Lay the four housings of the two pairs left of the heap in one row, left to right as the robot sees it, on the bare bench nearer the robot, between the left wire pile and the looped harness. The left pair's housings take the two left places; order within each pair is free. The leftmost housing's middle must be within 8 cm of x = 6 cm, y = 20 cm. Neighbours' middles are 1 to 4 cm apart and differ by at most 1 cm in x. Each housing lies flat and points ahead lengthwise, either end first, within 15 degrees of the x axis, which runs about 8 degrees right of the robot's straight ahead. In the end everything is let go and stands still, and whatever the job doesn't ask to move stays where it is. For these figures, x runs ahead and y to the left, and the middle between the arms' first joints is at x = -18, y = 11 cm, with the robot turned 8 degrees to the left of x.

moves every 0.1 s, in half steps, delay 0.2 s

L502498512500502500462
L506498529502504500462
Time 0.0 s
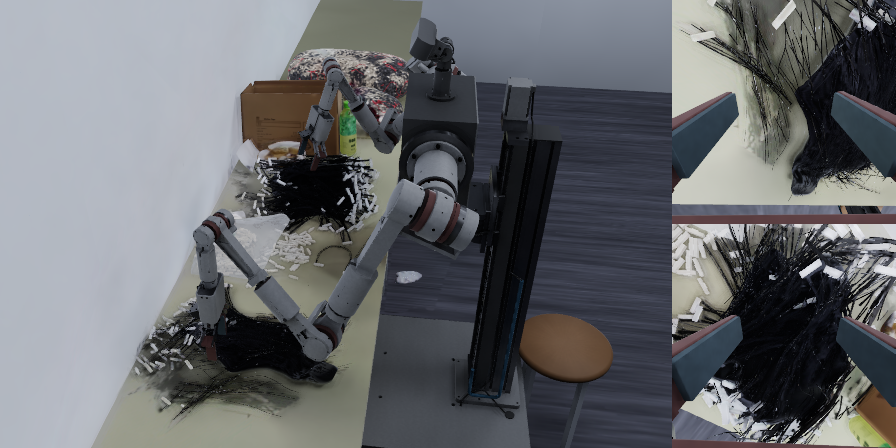C535 R475785750471595504449481584078e542777777 L431798552500600499512501599078e492777539

L512498557502506500471
L515496581500508498489
L518496609500512498500
L521498628502514500500
L524500638502516500500
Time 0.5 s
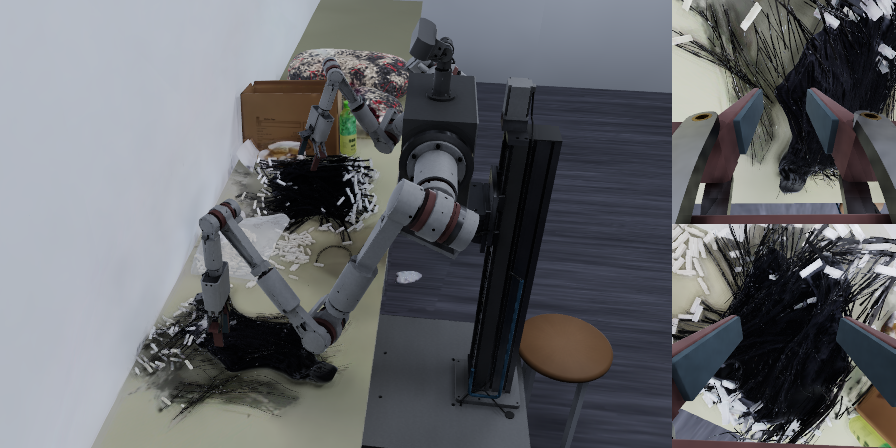C535 R475785750471595504449481584078e542777777 L433797567500600498517502598040e492777547

L527500642502518500500
L527500642502518500500
L527500642502518500500
L529500639502518498500
L529498639502516498500e482470549
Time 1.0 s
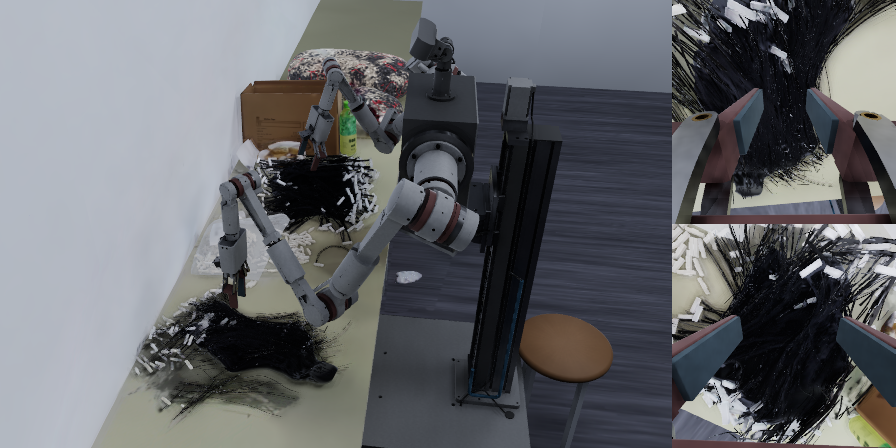C535 R475785750471595504450481584078e542777777 L439798603499600499532501595040e492774566

L526508638502516500500e477468537
L525516630500518500500
L525528610500516500500
L522540590500516500500e484480516
L516544556500514498500e474486489
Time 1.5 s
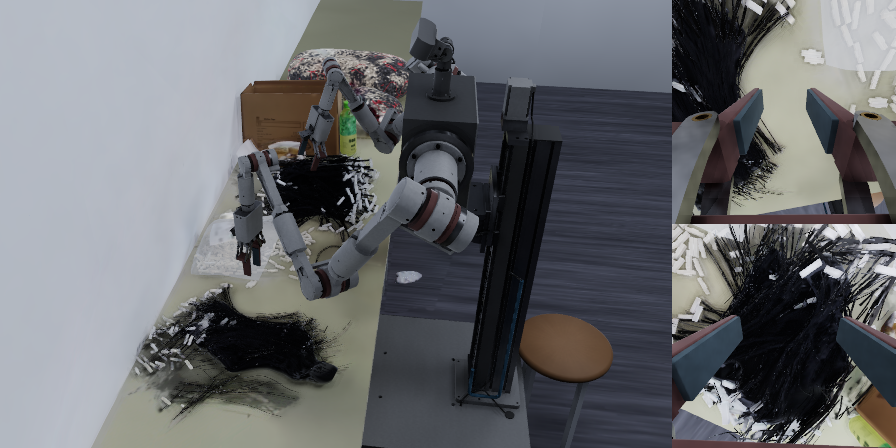C535 R475785750471595504450481584078e542777777 L444801637499600500545500589040e489769578

L507544525500510500500
L505540509
L506534499500504498500e486500474
L506522499e478494473
L504512499
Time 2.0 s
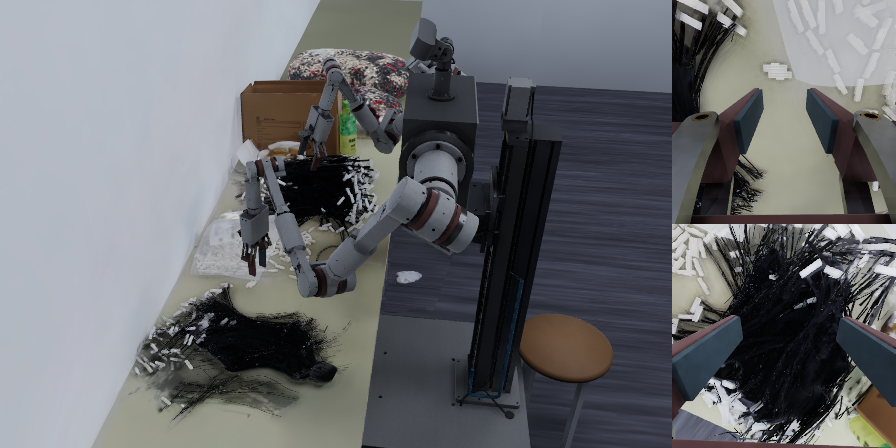C535 R475785750471595504450481584078e542777777 L446812644500600500552500585040e487767577

L504506503
L507500505
L507500505
L507500507
L507500507
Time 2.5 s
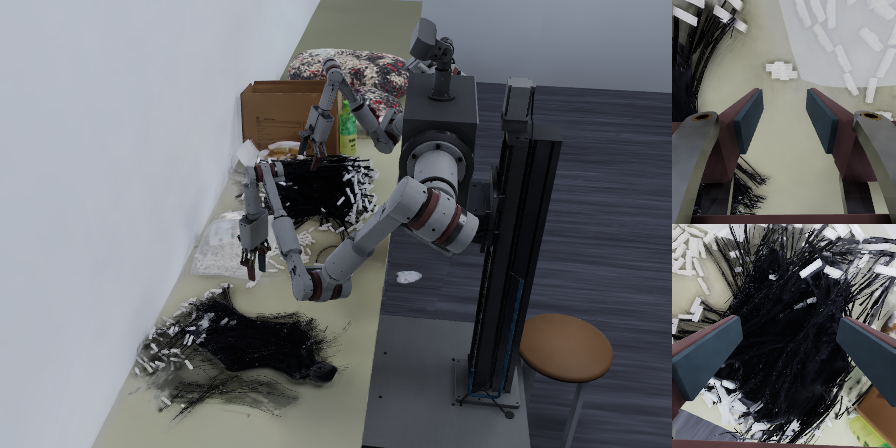C535 R475785750471595504450481584078e542777777 L445814643499600500552501585040e485766573

L507500507
L504500503
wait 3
L494504497496500503500
L485506494494502503500
L477514491493502505500
L470522488489500508500
L472524488489500508500e484484498
L476522489491500505500e486486498
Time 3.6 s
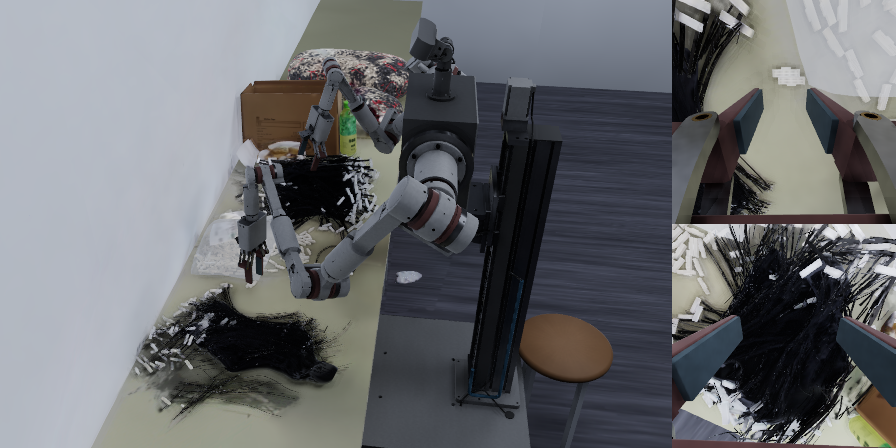C535 R475785750471595504450481584078e542777777 L441817641496600493552508585040e483765574

L483516492492500503500
L489514495
L494510497
L498506498498500502500
hold
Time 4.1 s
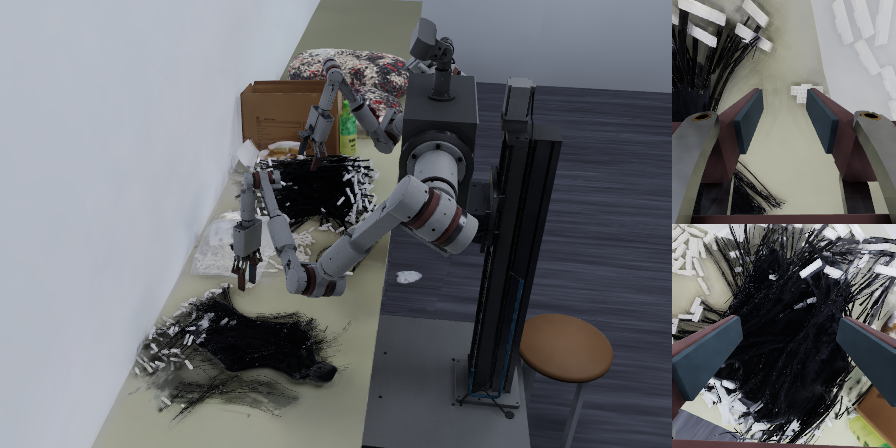C535 R475785750471595504450481584078e542777777 L437822640493599489552513584040e481763574

hold
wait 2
L499502494
L499504490
L498504484
L497502480
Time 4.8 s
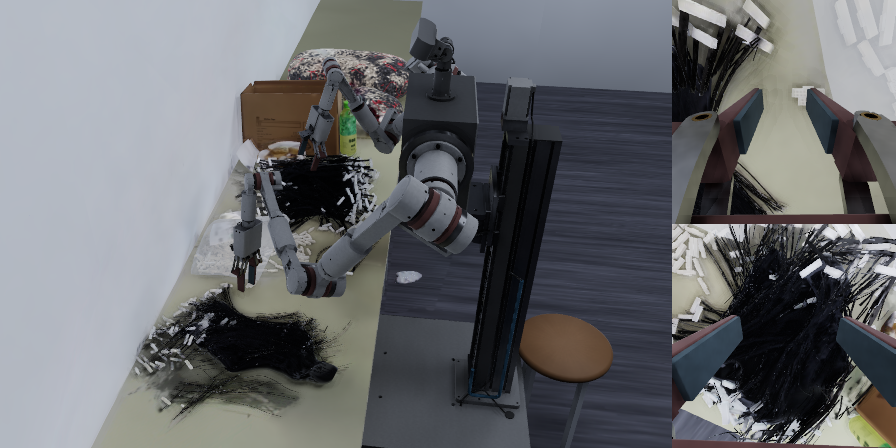C535 R475785750471595504450481584078e542777777 L437822639492599488552514584040e481763573

L498502482
L498502484
L499496490
L499490496
L509488507506502497500
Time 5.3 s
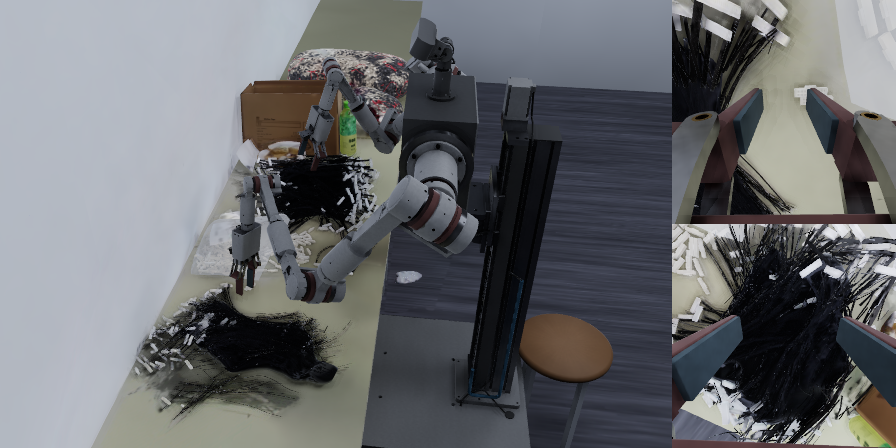C535 R475785750471595504450481584078e542777777 L436822635492599488552514584040e482765570

L516486516509502495500
L523492521511500492500e513512504
L526498527515500490500
L521502519511500492500
L509502509506500497500
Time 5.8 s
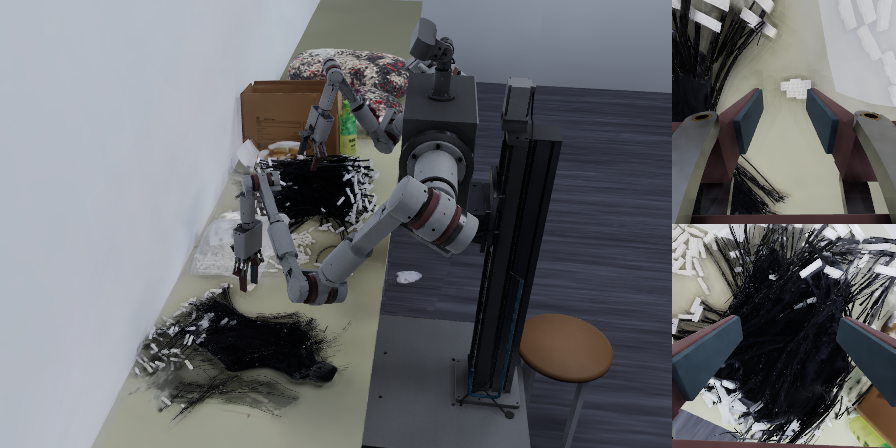C535 R475785750471595504450481584078e542777777 L441820639498600496553504585040e483766570

L505502505
hold
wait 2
L502506500500494500500
L502512502500488500500
L502514500500492498500
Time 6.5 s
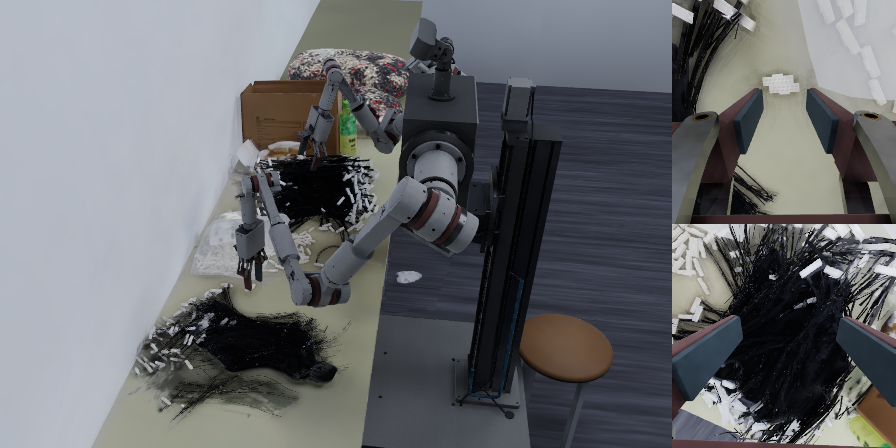C535 R475785750471595504450481584078e542777777 L442821640499600499552501586040e484768570

L502514498
L500510498e492498487
L499508496e492498485
L497504496
hold
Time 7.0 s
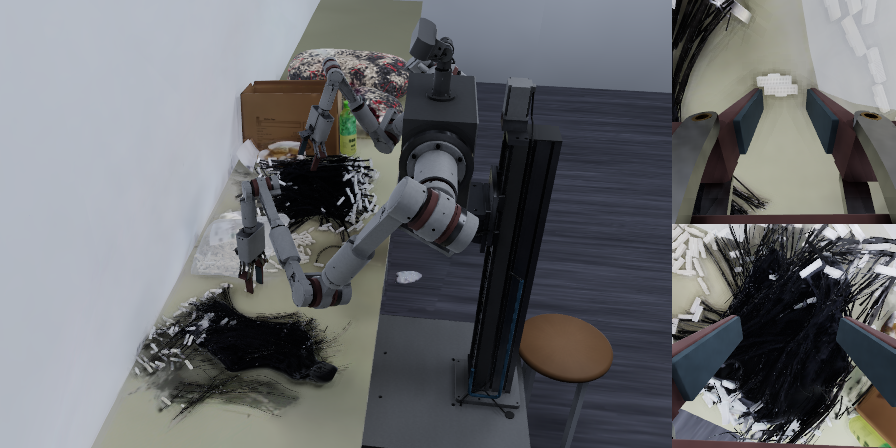C535 R475785750471595504450481584078e542777777 L443824640500600500549500587040e485768569

hold
hold
L500500500500498500484
L500500500500498500484
L500500500500500500489
hold
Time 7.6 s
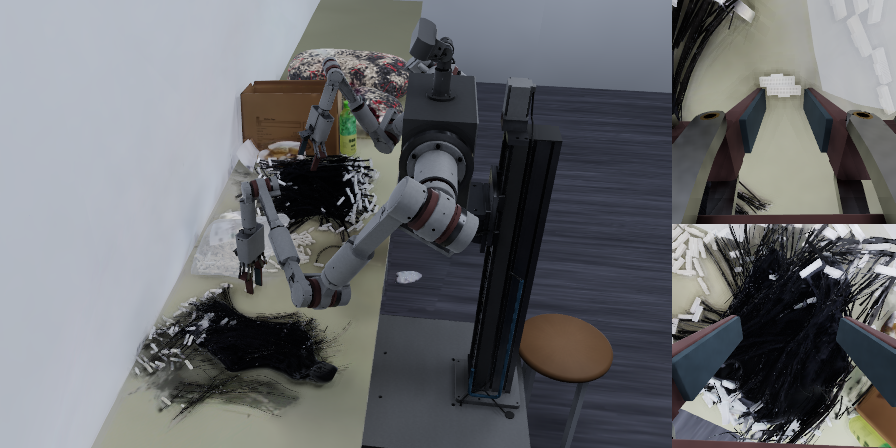C535 R475785750471595504450481584078e542777777 L443824641500600500548500588028e484768569

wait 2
L502492500500500502506
L504484497
L504474499
L502466500
L500480500
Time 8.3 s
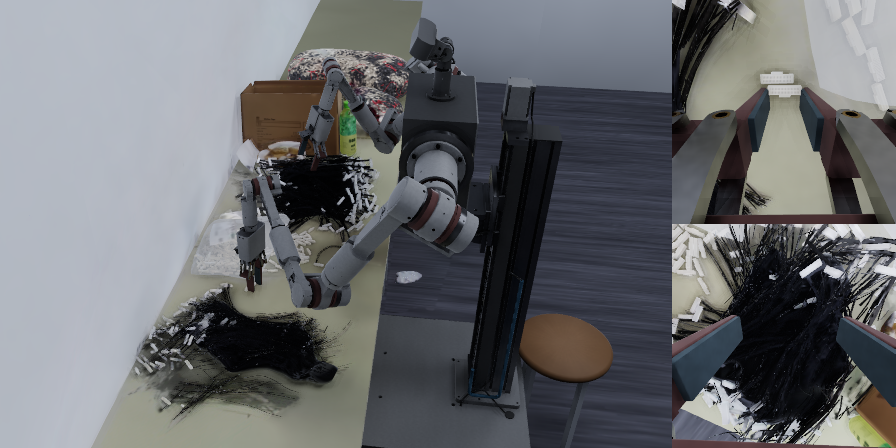C535 R475785750471595504450481584078e542777777 L443821640499600499548501588028e484768569

L498494502
L500500502
hold
L520496495502508500500
L537492491502520500500
L572488482500544500500
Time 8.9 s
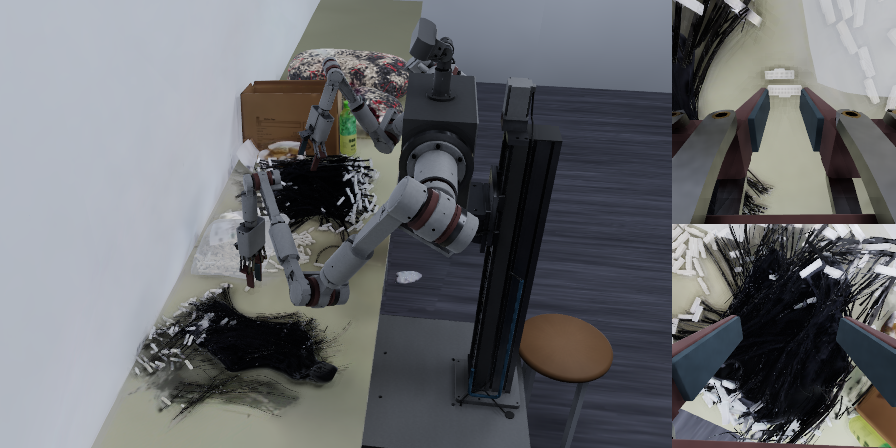C535 R475785750471595504450481584078e542777777 L444817640499600501550500587028e484768567

L602484476500564500500
L614488475500574500500
L615492473500578500500e539536475
L613504473500578500500e550542479
L616514477502578498500
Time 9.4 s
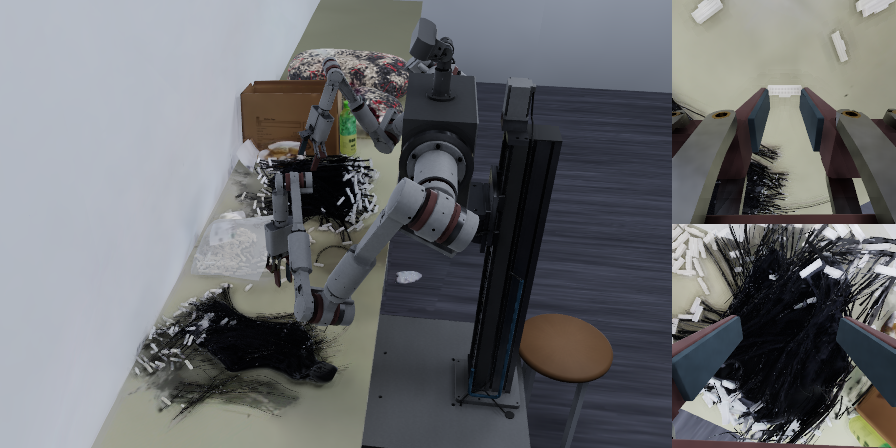C535 R475785750471595504450481584078e542777777 L470814633499600500590501543028e489774559

L582524477500574498500
L550532479500570500500e578548494
L526532486502546500500e564538494
L513532492500526498500
L501522494500514500500
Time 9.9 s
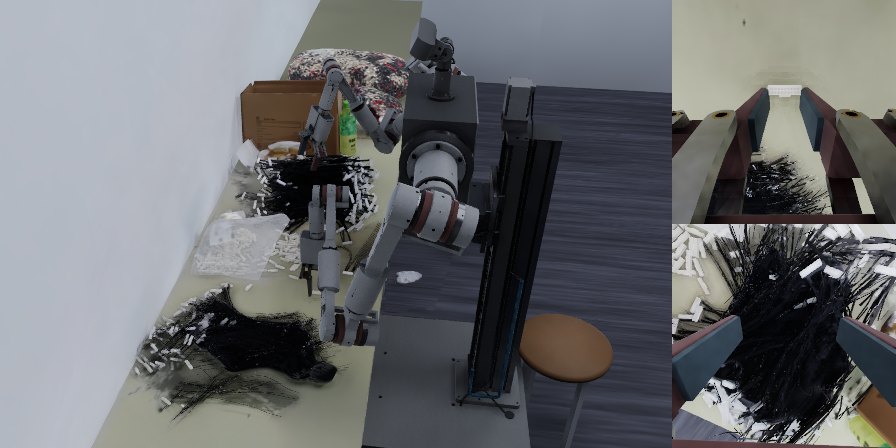C535 R475785750471595504450481584078e542777777 L489821628500600500598500480028e502784555

L497512494e540518509
L500506498500500500514e552522523
L506502503500498498512
L502500502500500498509
Le511504507
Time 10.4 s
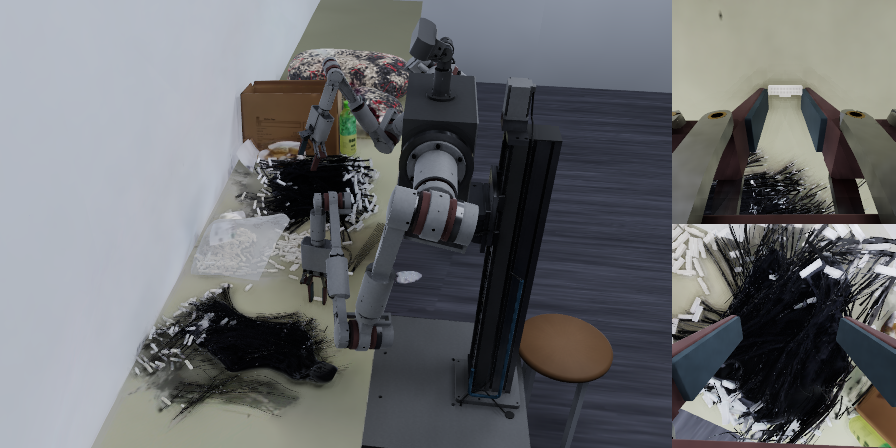C535 R475785750471595504450481584078e542777777 L488824627500600500597500475038e509787555

Le513504506
hold
hold
hold
L500488500
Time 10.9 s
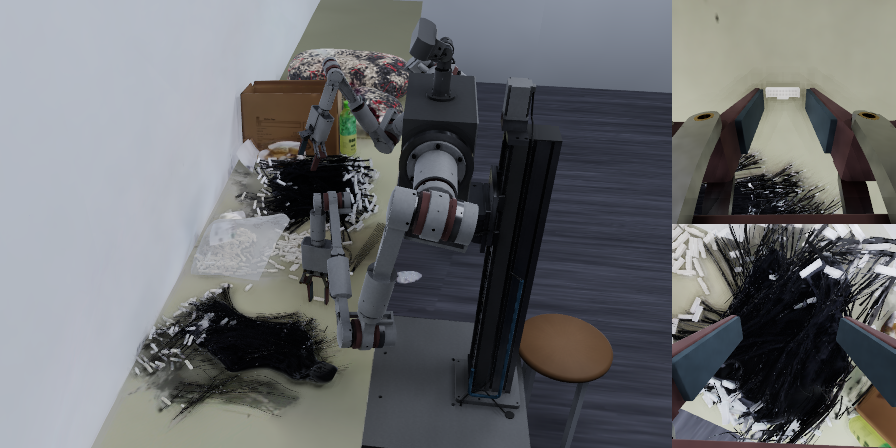C535 R475785750471595504450481584078e542777777 L489824627500600500597500474038e510788557

L500478500
L481464509500488500500e514498543
L461454513500478500500e510492559
L425462528500456500500
L392470538500434500500
L380484542500424500500
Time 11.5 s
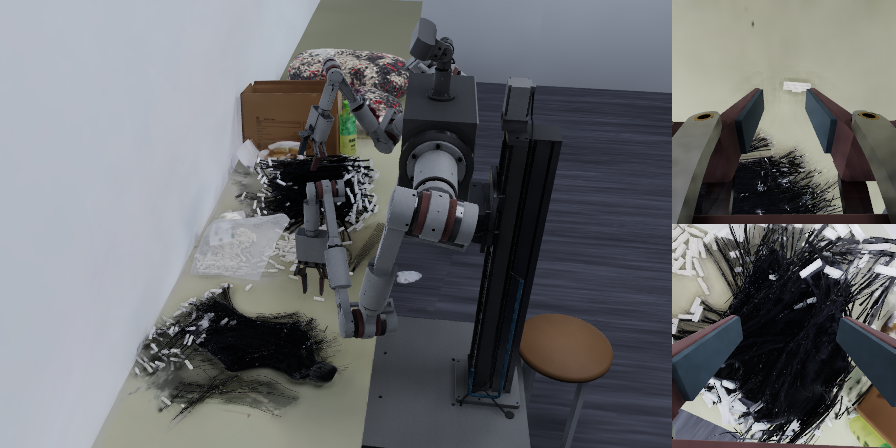C535 R475785750471595504450481584078e542777777 L480815629500600499600500493038e509785567

L378496542500422500500
L382502538500420500500e438448538
L384508536500420500500e429442526
L412516520498426500500
L445520509498430500500
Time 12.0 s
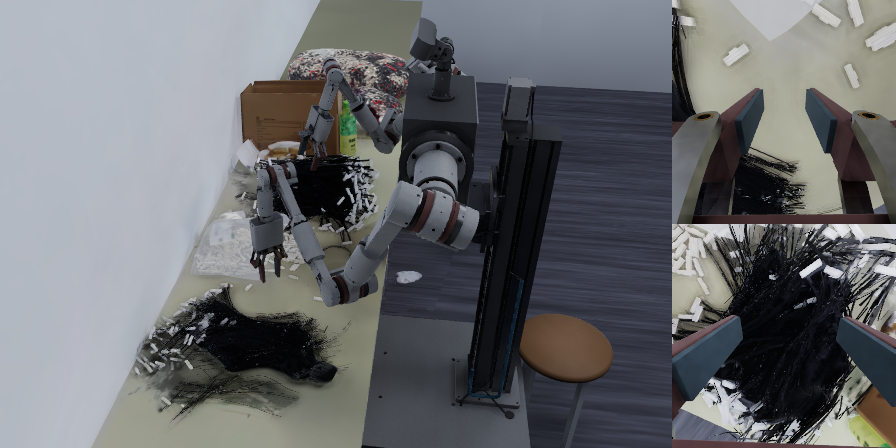C535 R475785750471595504450481584078e542777777 L447815640500600500577500564038e500775581

L476520503500454500500e485490496
L496520497500472498500e480500474
L497516490498488500500
L499510494
L502504498e484498482
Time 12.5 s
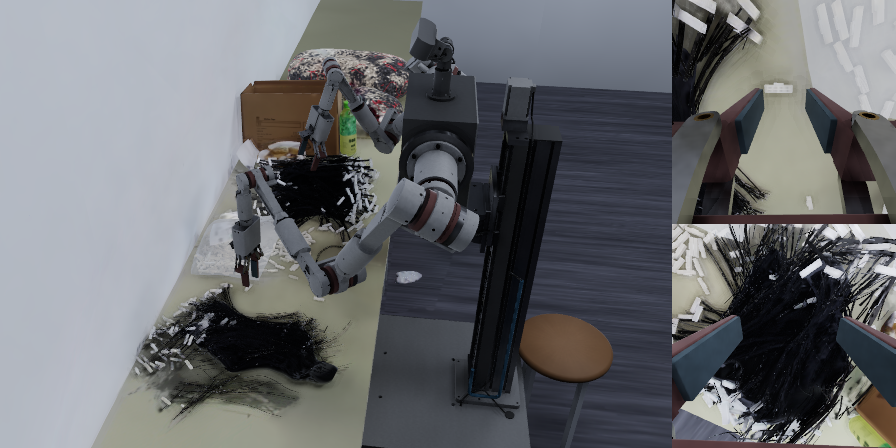C535 R475785750471595504450481584078e542777777 L440819641500600499545501589038e494770582

Le484496484
L497500496
hold
hold
hold
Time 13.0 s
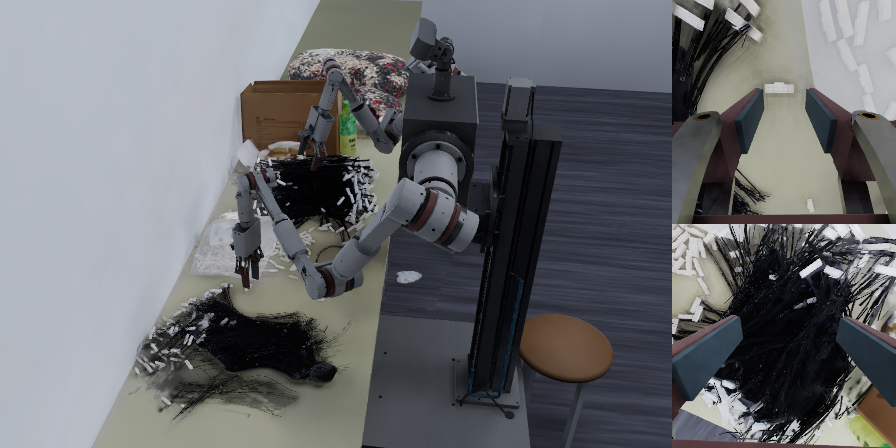C535 R475785750471595504450481584078e542777777 L440820641499600499545501589038e492770580

hold
L498506498
L497514496502502500500
L499516494e477498467
L499518494e471494463
L495514493
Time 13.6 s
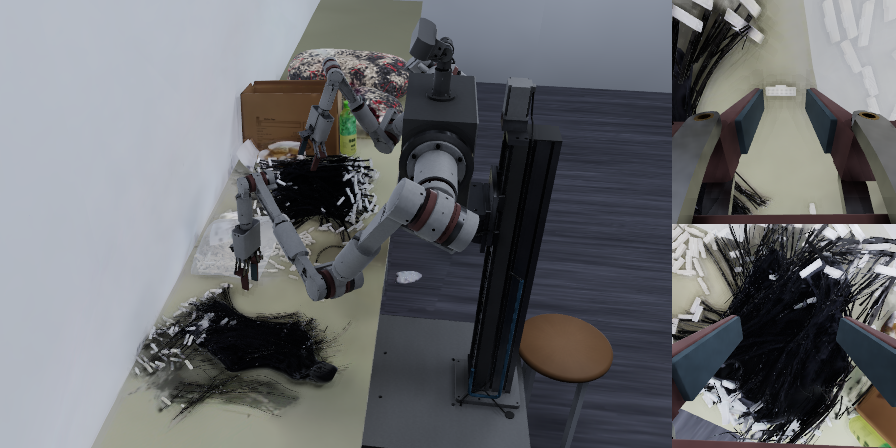C535 R475785750471595504450481584078e542777777 L440822641500600501546499589038e492770578

L497510494
L500504498500500500485e486494488
L502502500500500498485e487492490
L497500496498500500489
hold
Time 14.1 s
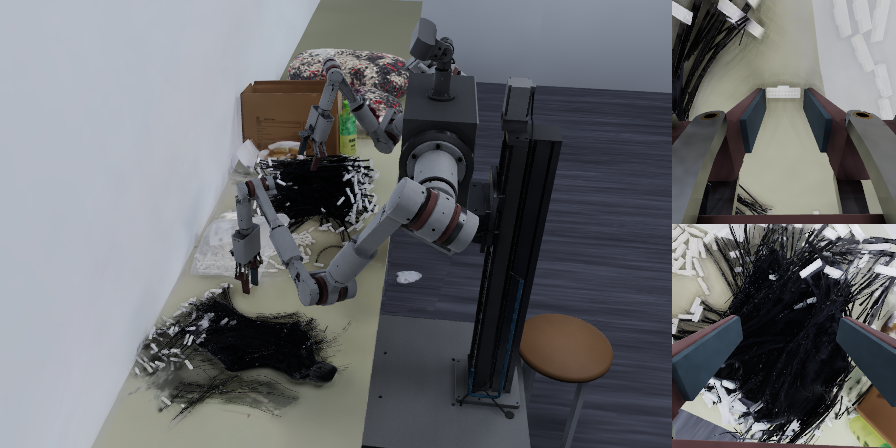C535 R475785750471595504450481584078e542777777 L440824640500600501547499588028e488770573

hold
hold
L500492500500500500506
L500484500
L498474500
L498466500e470478486
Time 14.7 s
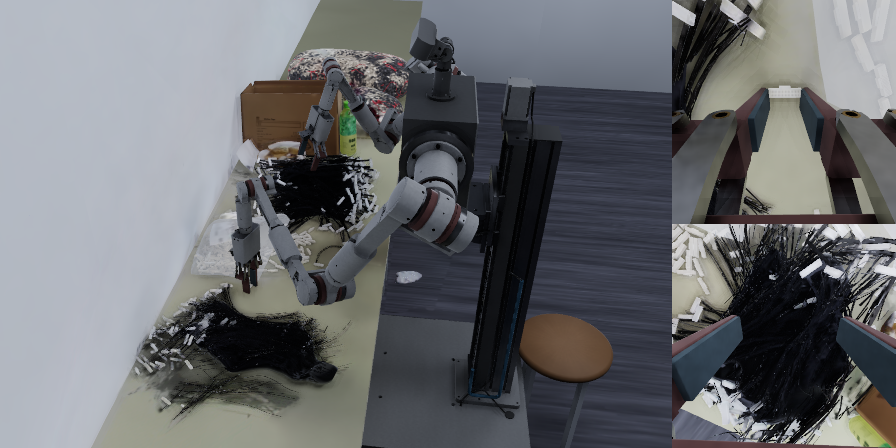C535 R475785750471595504450481584078e542777777 L439823640500600500547500588028e487769572

L498478500e474482483
L496492497
hold
hold
L522496499500512500500
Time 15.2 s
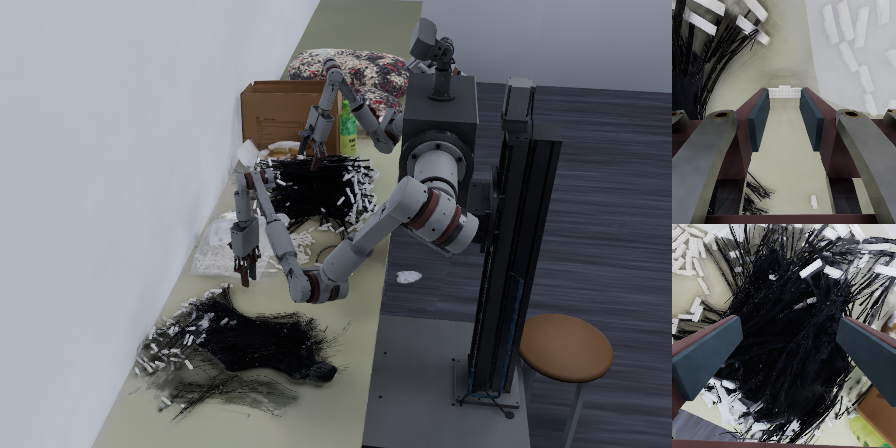C535 R475785750471595504450481584078e542777777 L439818640500600500547500588028e484767570

L542492496500522500500
L580488493500544500500
L614486491500564500500
L628490493500574500500
L632492491500580500500
L630504491500582502500e545538486
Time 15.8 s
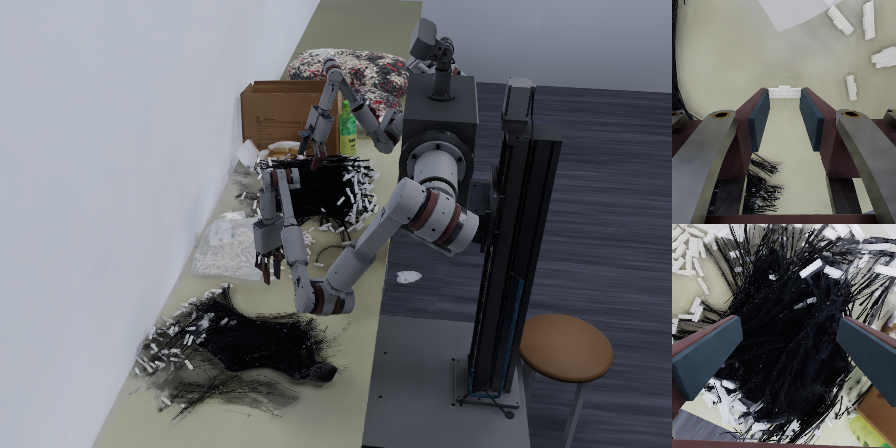C535 R475785750471595504450481584078e542777777 L463815639500600500582500557028e489773566

L626514489500580502500e577556502
L596524491502574498500
L559532490502570498500
L529534488500546498500e562534498
L511530492500526498500e537520493
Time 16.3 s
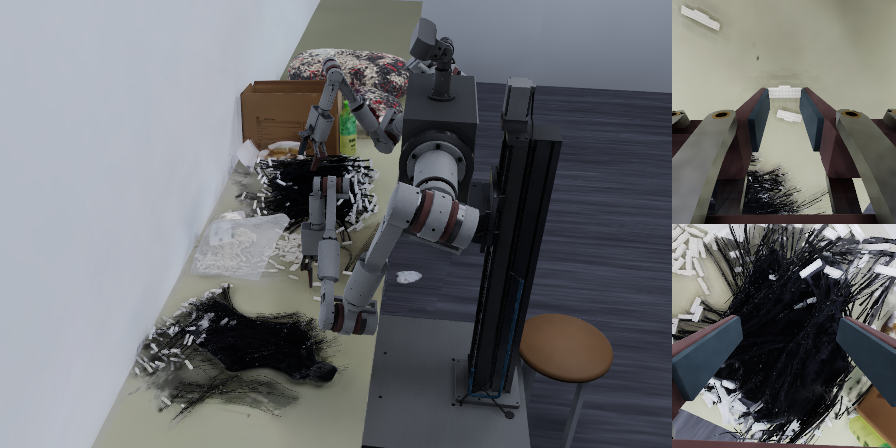C535 R475785750471595504450481584078e542777777 L489819635499600500599501485028e501782562

L501520496500514500500
L500512498
L500506498500500500514e534512514
L502502498500500500512e543514521
L504500501500498498509
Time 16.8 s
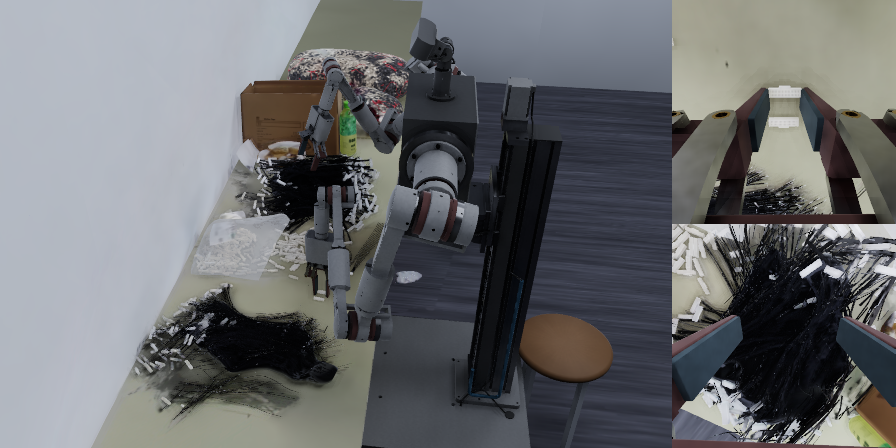C535 R475785750471595504450481584078e542777777 L490824634499600500596501473031e509786561

hold
hold
hold
hold
hold
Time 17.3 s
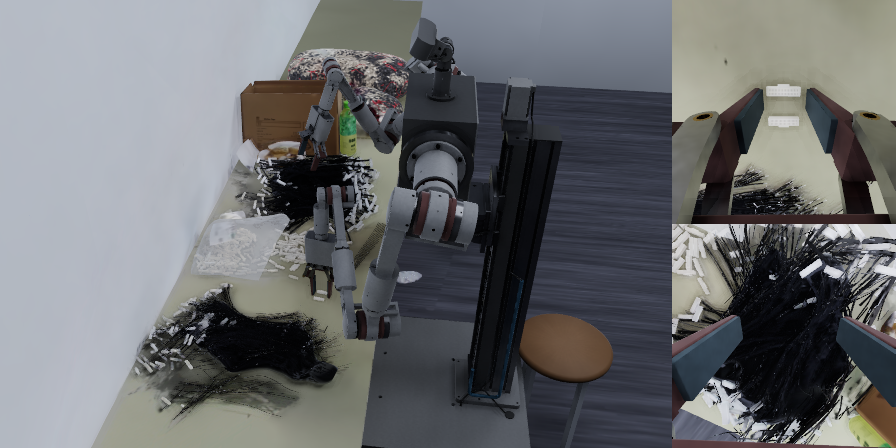C535 R475785750471595504450481584078e542777777 L490824634500600500596500474039e513787565

L500488500
L500478500
L489464522500486502500
L479454541500470502500e514484575
L463460573502442500500e520472602
L453470599502416500500
L449486606502410500500
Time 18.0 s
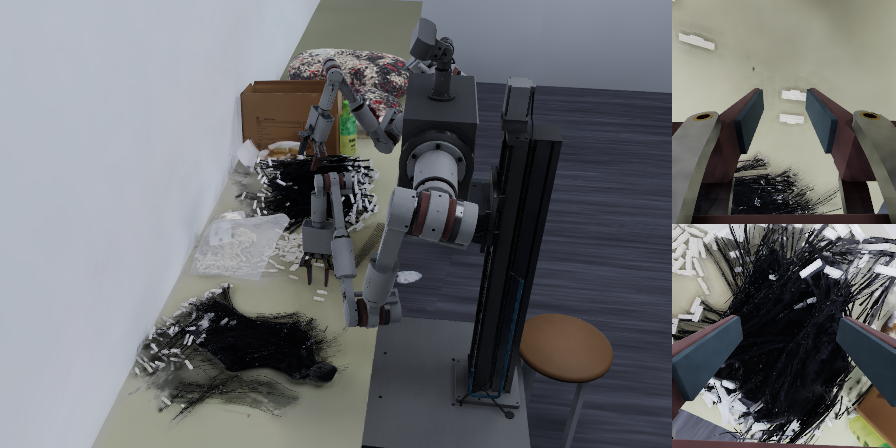C535 R475785750471595504450481584078e542777777 L486816642499600499600501499039e512783575

L449504604500408498500e398432534
L455514569498412500500e409444514
L459516540498414502500
L482520516500438500500
L494520497498464500500
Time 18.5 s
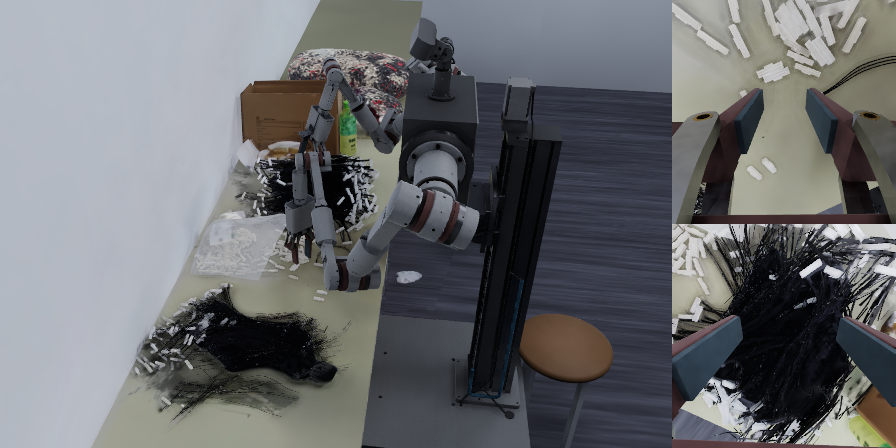C535 R475785750471595504450481584078e542777777 L474817664500600500563500578039e502772589

L499514496500482500500
L500508498
hold
hold
hold
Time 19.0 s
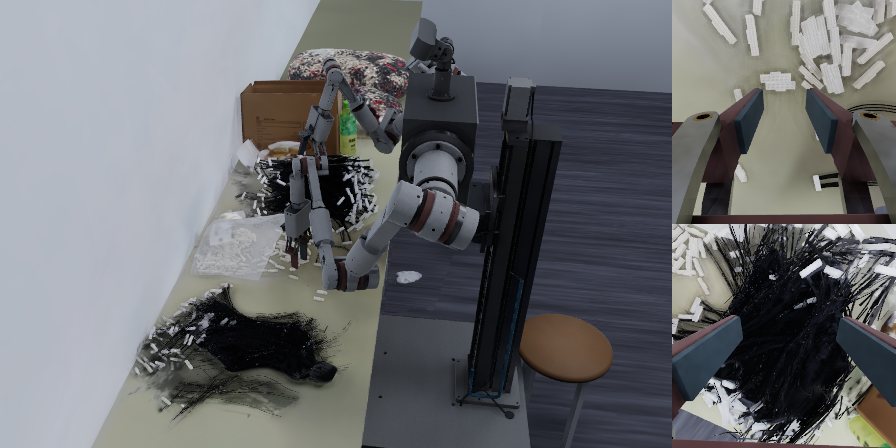C535 R475785750471595504450481584078e542777777 L473820664500600500550500587039e501771589

hold
L491502493494498503500
L482502484489498506500
L475504481487500508500
L471504482487500508500
L478504485491500505500
L487504490495500505500
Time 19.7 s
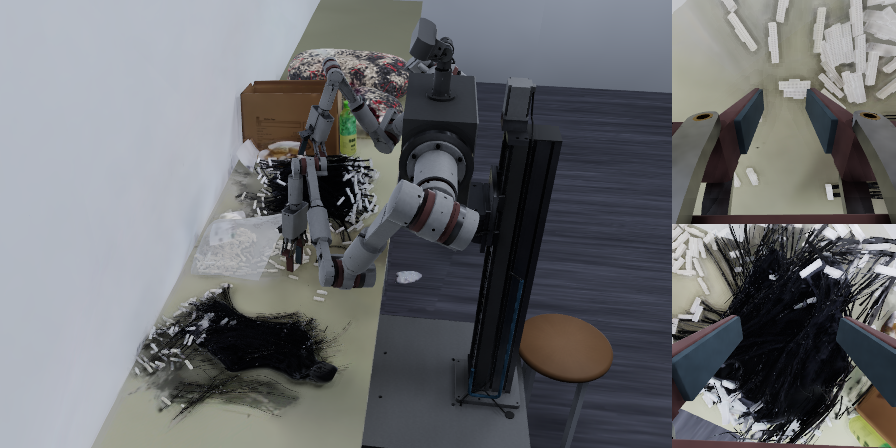C535 R475785750471595504450481584078e542777777 L468821660495599491549511587039e499769590

L493508493
L498508498
L498504498
L500500498
hold
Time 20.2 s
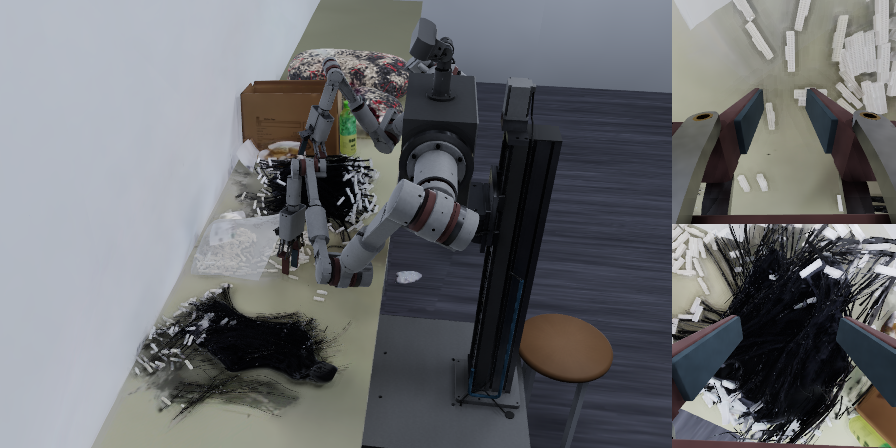C535 R475785750471595504450481584078e542777777 L467822659493599488549514586039e497768590

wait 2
L504502499498498500500
L506504497
L515502494
L521500491
L523502491
L525502489
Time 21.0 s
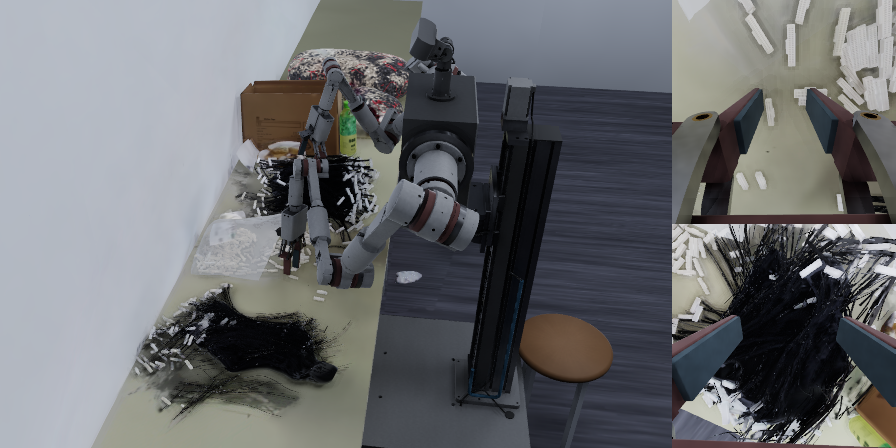C535 R475785750471595504450481584078e542777777 L469822658492599488548514587039e499770590

L521502491e522516499
L515502494e522512501
L512498496
L504492499
L507488509504500497500
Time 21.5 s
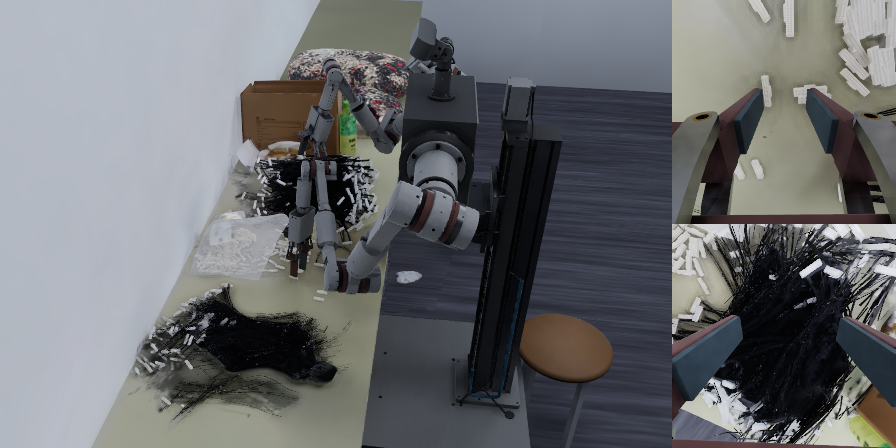C535 R475785750471595504450481584078e542777777 L473822656492599487547515587039e502773589

L512486517509500495500
L517492522513500492500
L521498523515500492500
L516500516511500494500
L509502509505500495500
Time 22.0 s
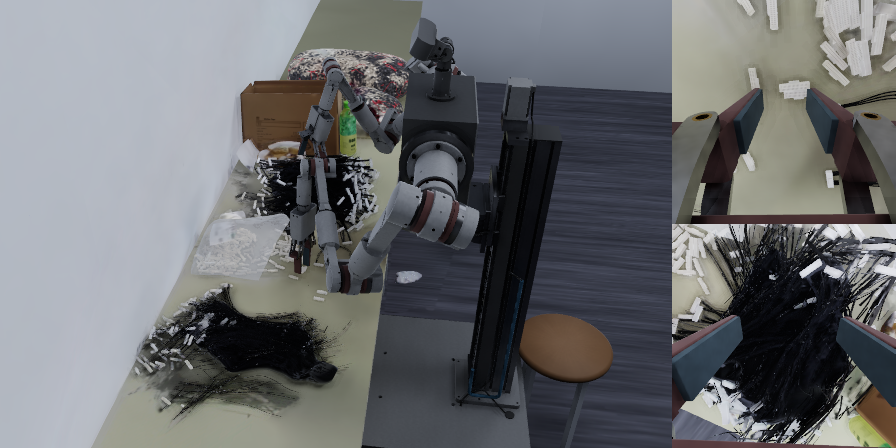C535 R475785750471595504450481584078e542777777 L477820660497600496548505588039e504774588

L504502503
hold
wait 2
L502506502502492502500
L506512501504482501500
L506514497502488500500
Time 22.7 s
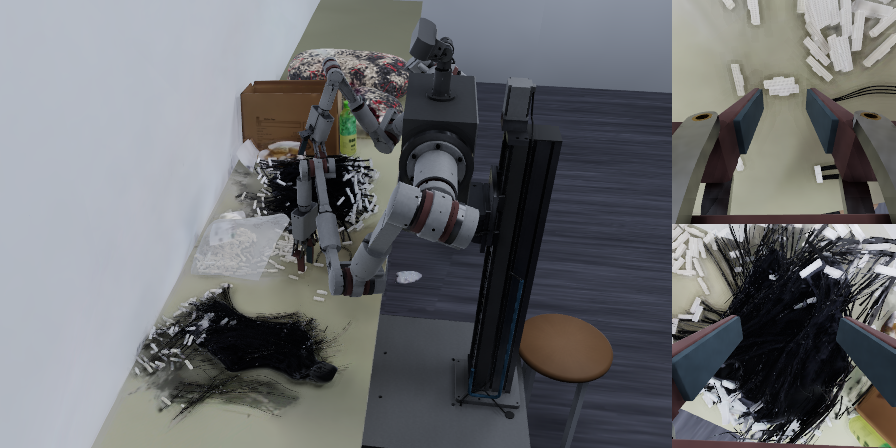C535 R475785750471595504450481584078e542777777 L479820662499600499546501589039e505775587

L503516496
L499512496
L500508498
L500504500
hold
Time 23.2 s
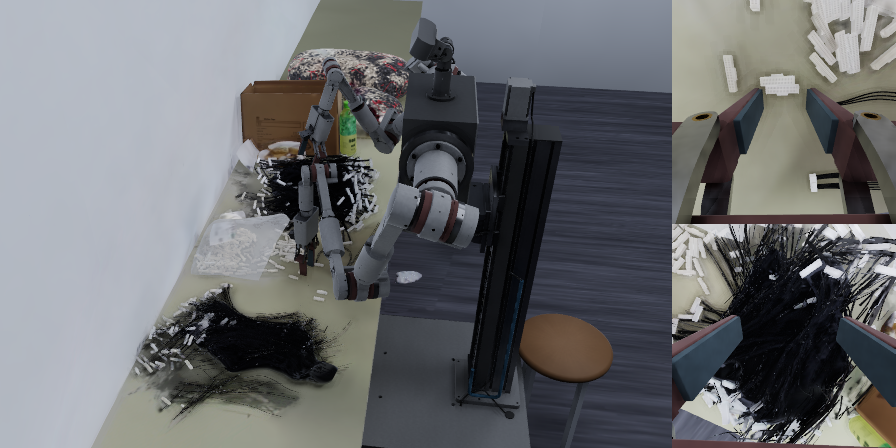C535 R475785750471595504450481584078e542777777 L479823661499600500541500591039e508777586

hold
hold
L500500500500498500484
L500500500500498500484
L500500500500500500489
hold
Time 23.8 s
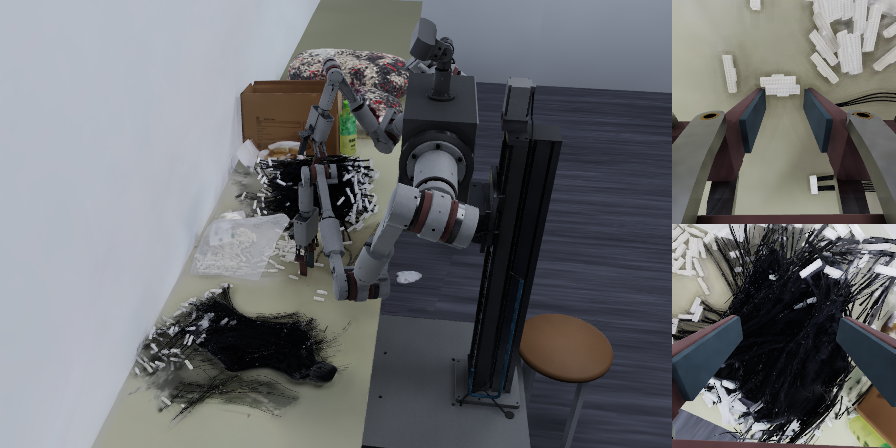C535 R475785750471595504450481584078e542777777 L479824662499600501541500591028e508777586

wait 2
L502492498500498500506
L504484497498496498500
L504474499
L502464502
L500478502
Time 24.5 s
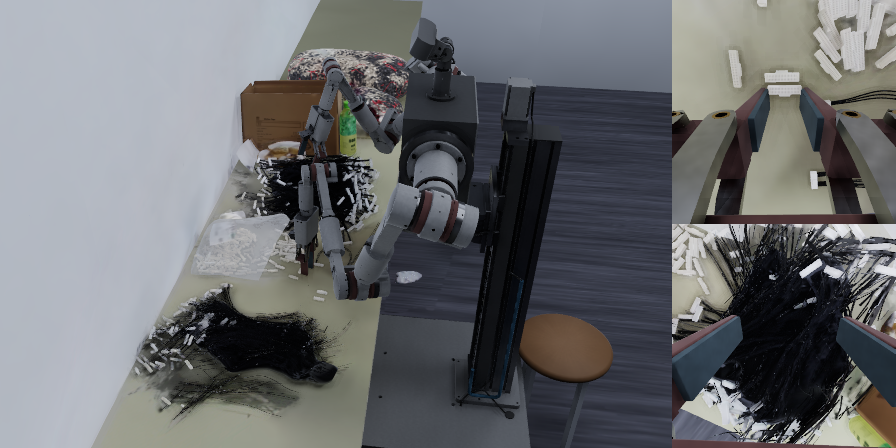C535 R475785750471595504450481584078e542777777 L480821660500600499539501592028e508777587

L498494502e491498495
Le491498493
hold
hold
hold
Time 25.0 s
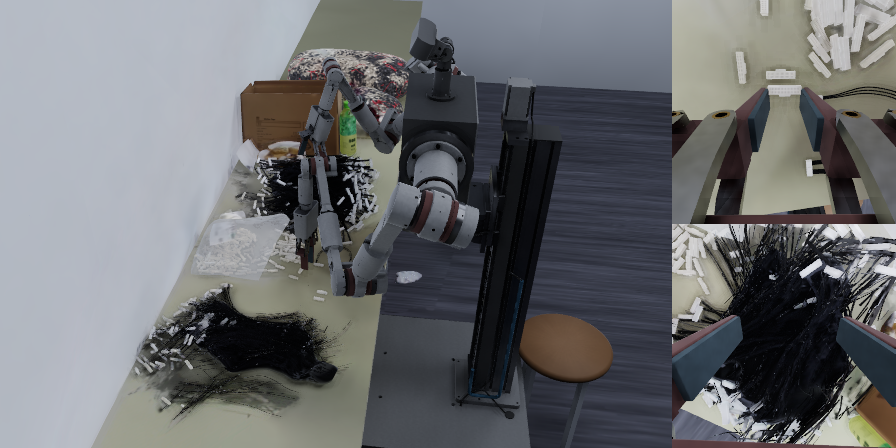C535 R475785750471595504450481584078e542777777 L480818661500600499539501592028e506775587

L505496493500512500500
L510492485500524500500
L520488471502548502500
L529484460502568502500
L530488454500576500500
L530492454500582500500
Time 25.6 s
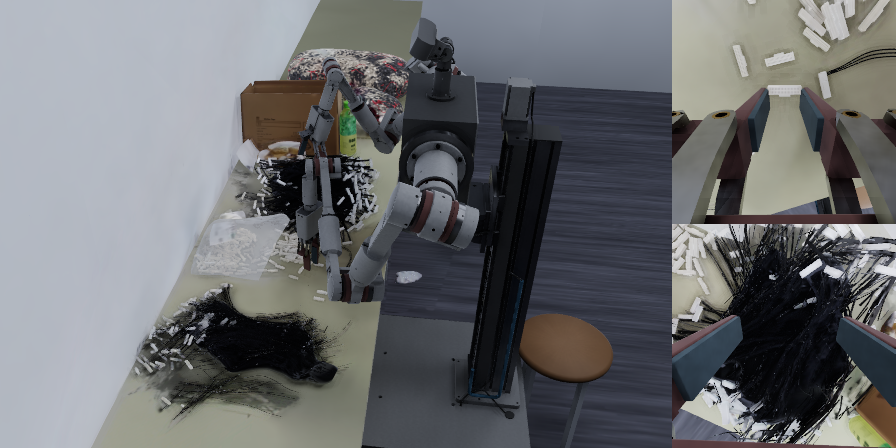C535 R475785750471595504450481584078e542777777 L484815655500600500568500573028e504777582

L530504452500584500500e520526465
L530514452500584500500
L525524462500578500500
L514532470500572500500e539528473
L508532481500550500500
